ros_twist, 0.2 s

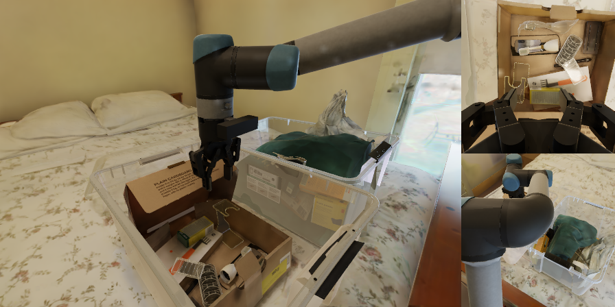R 551 482 178, 0 1 -100, -7 100 1, 56. Camera 190 766 453, 68 -61 -41, -67 -74 -2

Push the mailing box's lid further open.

twist: {linear: {x: 0.001, y: 0.043, z: -0.040}, angular: {x: 0.00, y: 0.00, z: 0.00}}
gripper: {position: 0.056}
